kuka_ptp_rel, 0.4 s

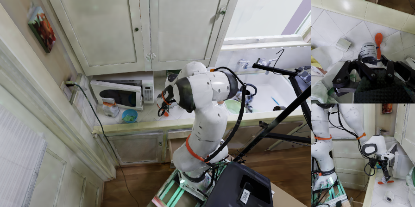R joints -31 6 -7 -147 -9 168 2, 402 -315 102, 15 -21 -97, 52 85 -10, 72. Camera -25 336 1051, 41 -47 -78, -75 -66 0

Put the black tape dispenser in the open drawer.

PTP_REL {A1 -0.23, A2 -0.50, A3 0.18, A4 -0.25, A5 0.10, A6 -0.84, A7 0.05}
GRIP(32.0)
